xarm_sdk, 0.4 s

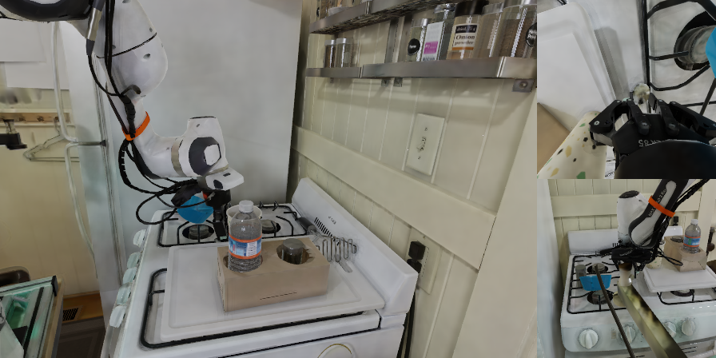R 513 169 47, 15 -8 -99, 42 91 -1, 37. Camera 258 -543 492, 45 83 -32, 89 -46 6
arm.set_servo_cartesian([513.3, 169.2, 46.9, -179.5, 9.7, 155.1])
arm.set_gripper_position(366)

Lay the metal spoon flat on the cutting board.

arm.set_servo_cartesian([514.9, 177.7, 113.5, -179.9, 9.6, 157.5])
arm.set_gripper_position(2)
